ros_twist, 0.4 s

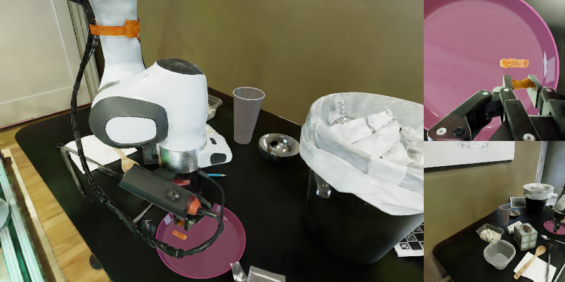R 339 -184 26, 0 0 -100, -33 94 0, 24. Camera 119 -501 492, 57 61 -55, 75 -66 4

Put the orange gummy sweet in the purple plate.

twist: {linear: {x: 0.000, y: -0.002, z: 0.002}, angular: {x: 0.00, y: 0.00, z: 0.00}}
gripper: {position: 0.024}
